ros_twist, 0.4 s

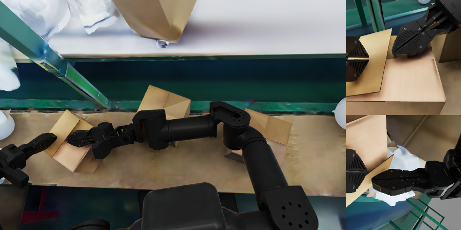R 348 375 209, 9 95 -30, 85 8 52, 2. L 368 448 217, 52 -51 -68, -50 46 -73, 3. Camera 150 -30 1043, 26 2 -96, -16 -99 -6

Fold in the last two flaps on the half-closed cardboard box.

right_twist: {linear: {x: 0.003, y: -0.002, z: -0.002}, angular: {x: -0.01, y: 0.00, z: -0.01}}
right_gripper: {position: 0.003}
left_twist: {linear: {x: -0.006, y: -0.008, z: -0.023}, angular: {x: 0.05, y: 0.06, z: 0.01}}
left_gripper: {position: 0.003}
